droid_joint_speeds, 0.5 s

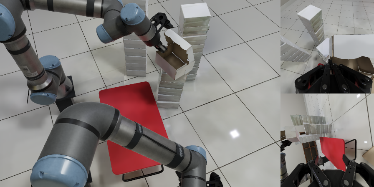R joints -119 -115 -100 -97 140 -40, 443 -409 148, 0 88 -48, -15 -48 -87, 88. L joints -106 -87 -104 -51 108 -31, 534 44 339, 50 17 -85, 32 -95 0, 3. Camera 189 -703 1088, 18 57 -80, 95 -31 0

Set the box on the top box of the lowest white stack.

[0.00, 0.00, 0.00, 0.00, 0.00, 0.00, 0.00, 0.08, -0.03, 0.06, -0.04, 0.01, -0.02, 1.00]
